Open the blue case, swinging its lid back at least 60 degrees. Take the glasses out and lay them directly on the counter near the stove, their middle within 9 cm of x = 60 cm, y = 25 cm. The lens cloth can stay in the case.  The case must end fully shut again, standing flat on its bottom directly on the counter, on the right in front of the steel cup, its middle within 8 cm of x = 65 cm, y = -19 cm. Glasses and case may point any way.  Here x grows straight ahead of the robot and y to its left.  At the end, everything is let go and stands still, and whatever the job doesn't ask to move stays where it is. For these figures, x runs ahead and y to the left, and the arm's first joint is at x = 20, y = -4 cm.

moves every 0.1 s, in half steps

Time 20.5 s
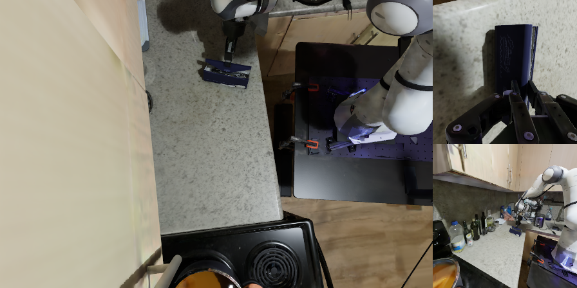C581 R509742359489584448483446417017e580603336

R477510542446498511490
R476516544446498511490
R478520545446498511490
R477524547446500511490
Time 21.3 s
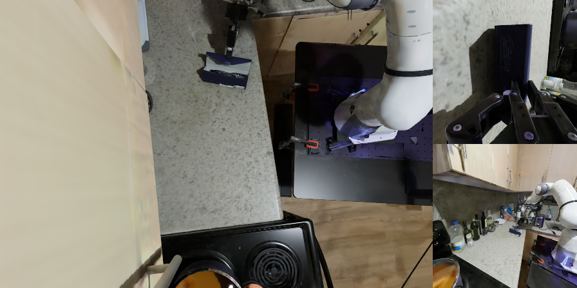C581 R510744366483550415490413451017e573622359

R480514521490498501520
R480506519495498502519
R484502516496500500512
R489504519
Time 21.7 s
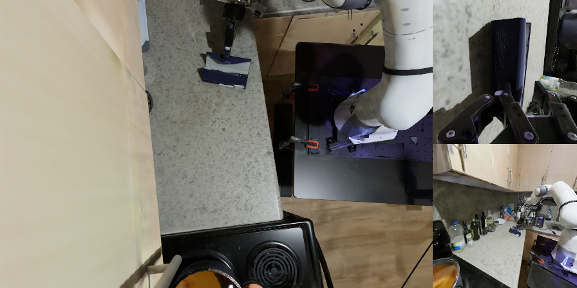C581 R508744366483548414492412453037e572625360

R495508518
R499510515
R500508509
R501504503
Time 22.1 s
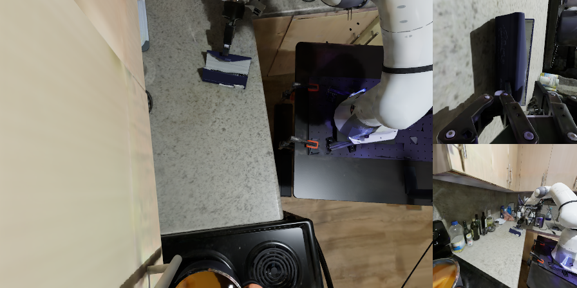C581 R507745368481546413491411455037e572628363

hold
R502498496
R505498496
R510490508514498496500
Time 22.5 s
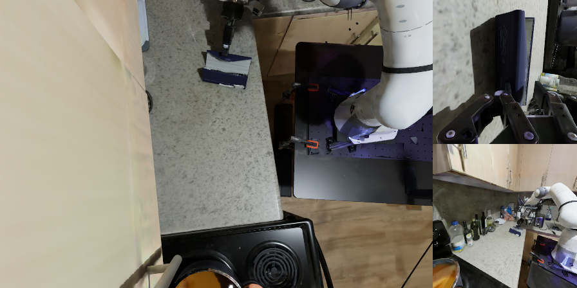C581 R507746368482546413491411455037e572628363

R514482521526498494500
R515476522539500492500
R515470518548500492500
R522468501550500491500
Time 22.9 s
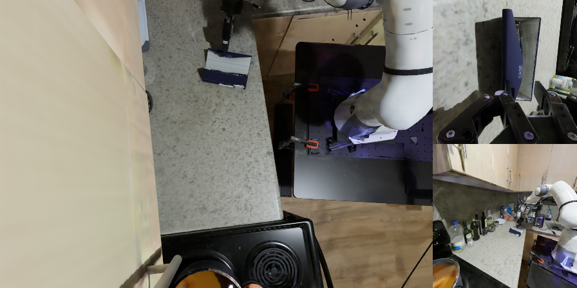C581 R507744373485559421488419442037e573623359

R528470486553500490500
R535474474553502490485
R541478468550502491485
R541482468538504493487
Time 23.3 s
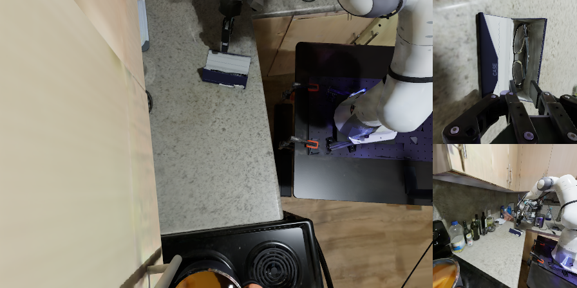C581 R507742371489577437486436425023e576612348

R541484470530504496500
R540488477526504498500
R540492481524502497500
R537492479524502497500
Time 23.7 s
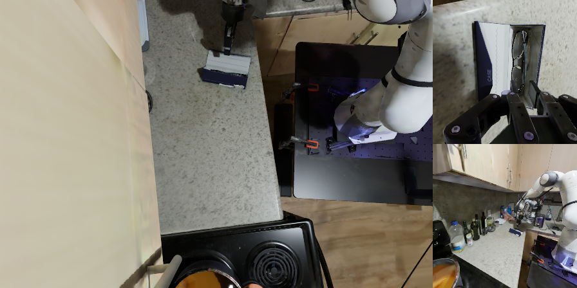C581 R509741369490583444484444419022e579606342

R533490477524502497500
R528488481519502499500
R528488486513502501500
R526490494509502500500
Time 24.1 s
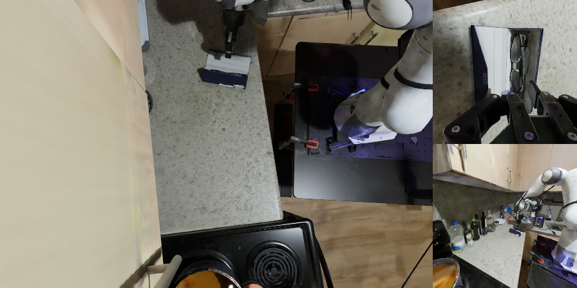C581 R510740366492587451484450415022e581603338

R526494498507502499500
R523496499506502501500
R522496498506502501500
R518496496
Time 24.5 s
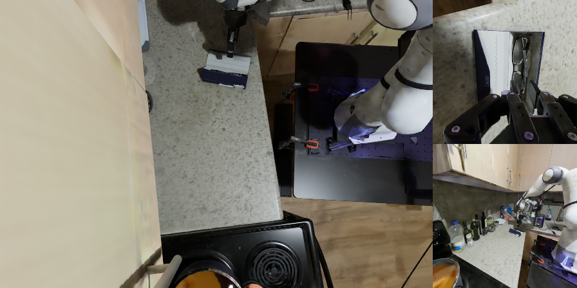C581 R512740367492588453483452414022e582602337

R513494493
R507496495
hold
hold
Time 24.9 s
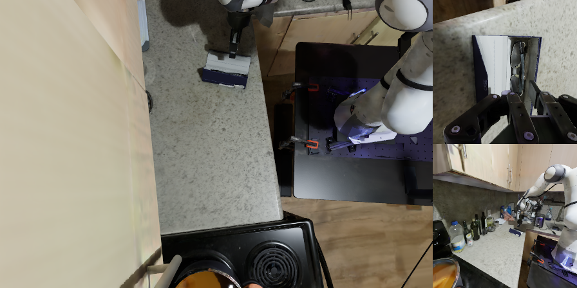C581 R514739366491588454483453413022e584600336

R496504503
R495504504
R495504504
R495504504
R496504503
R496504503
R496504503
R495504502
R489524487
R484542471
R478556461500502500500
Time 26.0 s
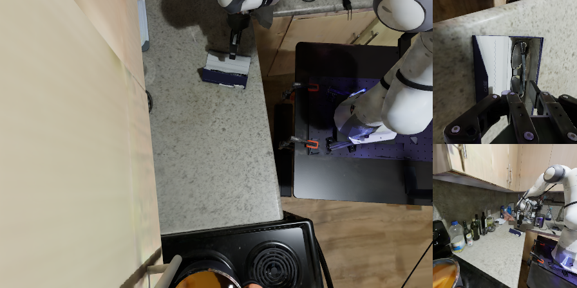C581 R513741365491588454483453413022e583601336

R478564453
R481560455
R488554459
R491544467
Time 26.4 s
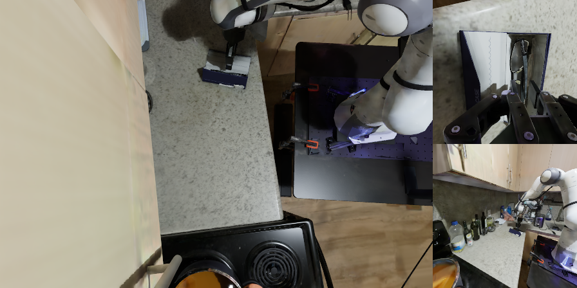C581 R511750359492589454483454413022e577604336

R493538471
R494532474
R495528477
R494520481
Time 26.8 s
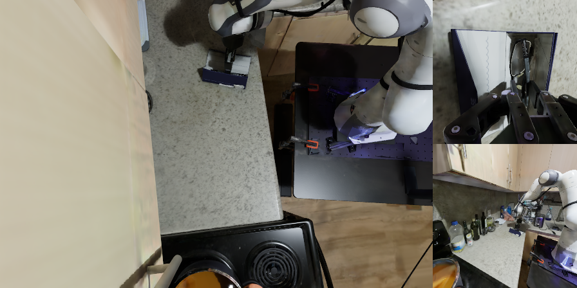C581 R510754357492589454483453413022e575606337

R497514485
R500508488
R499504490
R498502492499504502478
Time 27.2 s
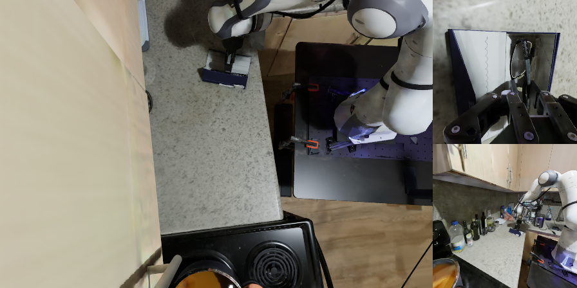C581 R510755356492588454483453413021e574607337

R498502492499504502478
R499502493499502502480
R504504500500502500490
R504504500500502500491
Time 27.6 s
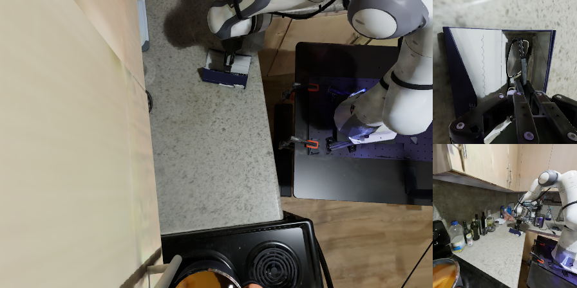C581 R509755355491588454482453414008e574607337

R504504500500502500491
R504504500500502500491
R504504500
R504504500
R504504500
R504504500
R508484511
R509466521
R514426537
R518388551
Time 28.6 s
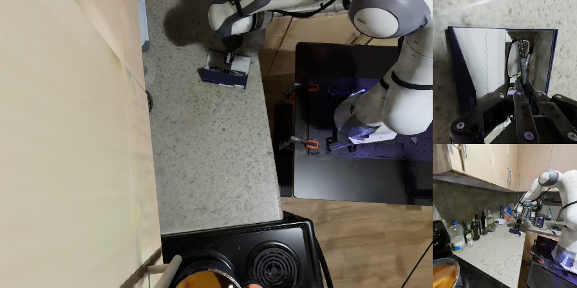C581 R509753358490589455482454413008e576606336

R517394539
R514414521
R511446504
R515474494497500494492
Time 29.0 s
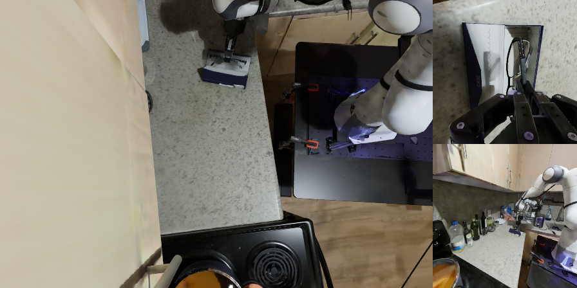C581 R509743363488588455483453413008e581602335

R518486492497498494492
R517488494498498492492
R514486496
R507486499
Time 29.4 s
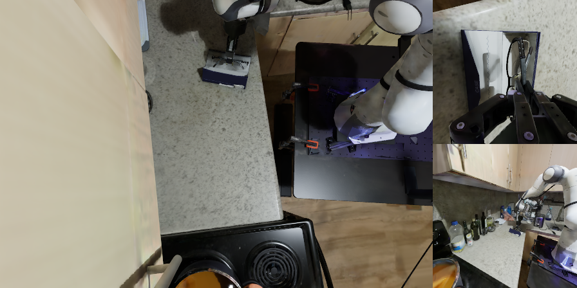C581 R511742361491588454482453413008e582601335

R502486501
R501490503
R501496503
hold
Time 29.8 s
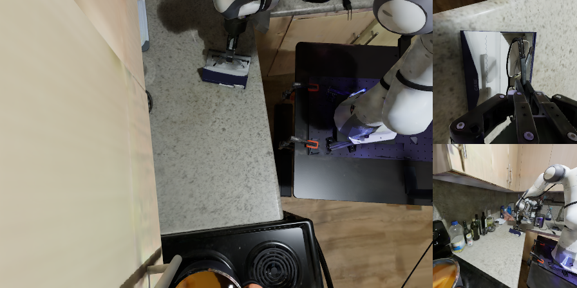C581 R511740362491588454482453414008e583601335

hold
R501504498
R501504498
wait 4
R499490472
R500478445499496502492
R500468425
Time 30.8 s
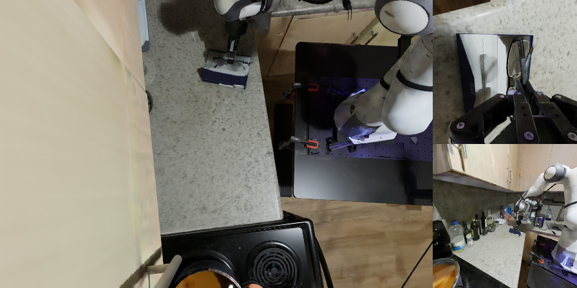C581 R512740359492588453483452414008e584600334

R501466407501492503492
R503470399502488501492
R504476397504486502492
R506486398504486502492
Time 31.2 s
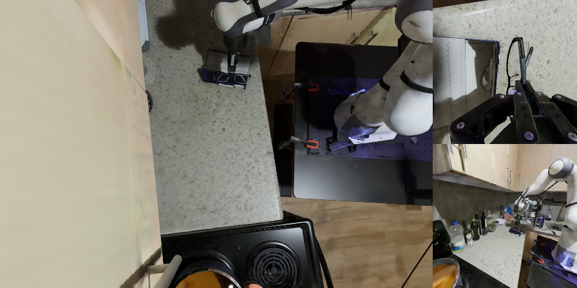C581 R512736344495587451489451413008e587597329

R507492401505488503492
R507494404505488503492
R506496403504490502492
R504496402504490502492
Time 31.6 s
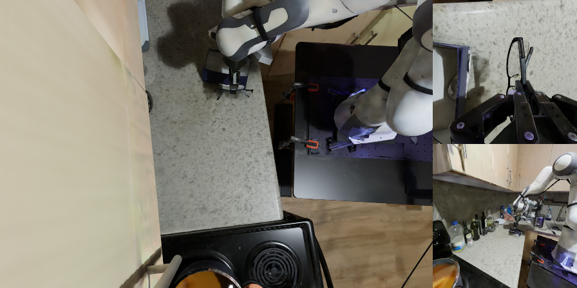C581 R513736329500588452496452412008e590595324

R501496402503492504492
R500498400503492504492
R499498399502494505492
R499500399502494505492
